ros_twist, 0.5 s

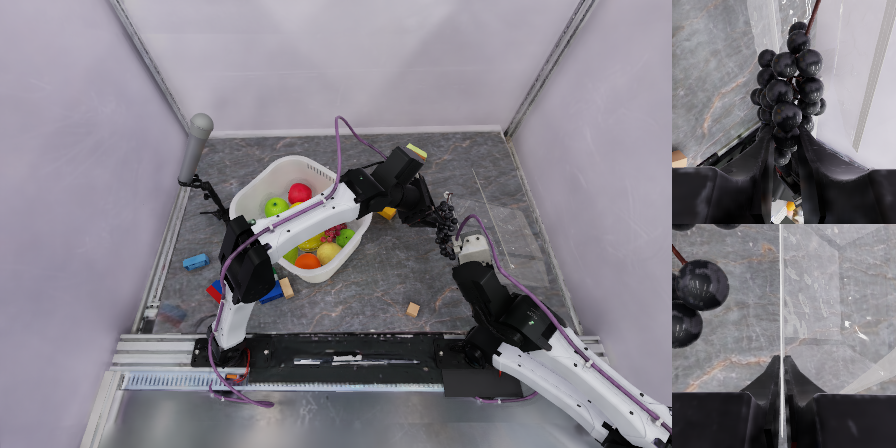R 172 -290 124, 83 -15 -54, 8 -92 38, 2. L 265 -194 212, 21 -74 -64, -1 -66 75, 15. Camera -112 15 853, 50 3 -87, 1 -100 -3

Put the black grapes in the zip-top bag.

right_twist: {linear: {x: 0.000, y: 0.000, z: 0.000}, angular: {x: 0.00, y: 0.00, z: 0.00}}
right_gripper: {position: 0.000}
left_twist: {linear: {x: -0.004, y: -0.025, z: -0.017}, angular: {x: -0.05, y: 0.05, z: 0.11}}
left_gripper: {position: 0.000}
